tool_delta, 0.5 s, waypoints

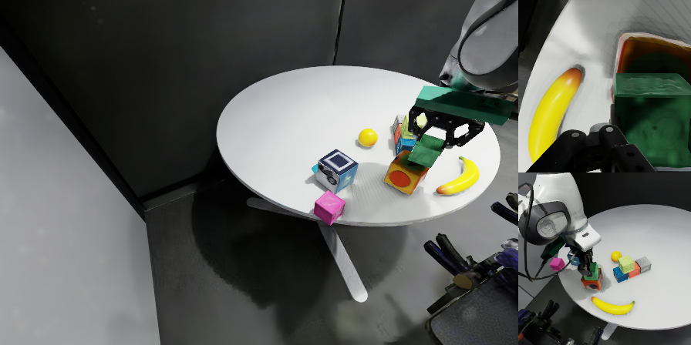R 386 397 441, 0 100 -1, -76 1 65, 48. Camera 524, -6 71 70, 100 8 0

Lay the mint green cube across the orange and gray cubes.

R317573409500499454460
